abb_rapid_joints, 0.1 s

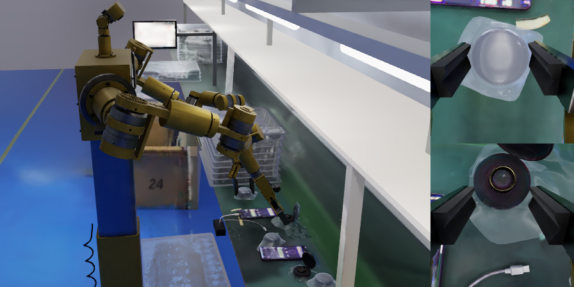R joints -22 88 4 -51 41 68 70, 575 -112 31, 50 2 -87, 6 -100 1, 54. L joints 29 83 -26 -65 -61 79 20, 463 87 51, 2 -33 -94, -100 -8 1, 55. Camera 83 -1766 958, 13 93 -34, 99 -14 0
T_ROB_R: MoveAbsJ [-22.2,87.8,4.0,-51.4,41.4,68.2,70.2], vmax, fine, tool0;
T_ROB_R: g_MoveTo 54.4;
T_ROB_L: MoveAbsJ [29.1,83.4,-26.3,-65.0,-61.1,79.2,20.5], vmax, fine, tool0;
T_ROB_L: g_MoveTo 55.5;

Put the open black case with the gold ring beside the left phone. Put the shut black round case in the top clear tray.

T_ROB_R: MoveAbsJ [-19.2,85.9,4.1,-56.0,43.3,71.0,69.9], vmax, fine, tool0;
T_ROB_R: g_MoveTo 37.9;
T_ROB_L: MoveAbsJ [25.6,81.5,-28.7,-72.7,-61.5,86.1,12.3], vmax, fine, tool0;
T_ROB_L: g_MoveTo 38.6;
